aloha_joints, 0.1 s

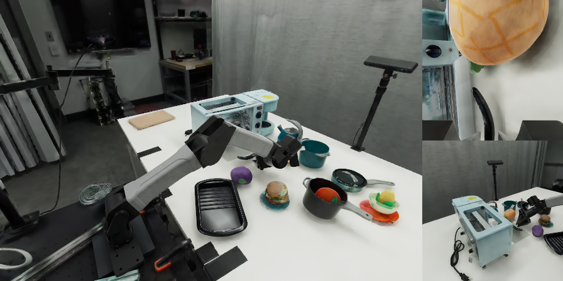R joints -6 157 126 -23 -54 36, 575 98 39, 41 77 -48, -14 -46 -87, 24. Camera 15 -458 564, 46 74 -49, 84 -54 -3
[-0.097, 2.746, 2.197, -0.406, -0.947, 0.624, 0.32]

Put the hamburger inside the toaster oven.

[-0.119, 2.736, 2.248, -0.421, -0.986, 0.589, 0.33]
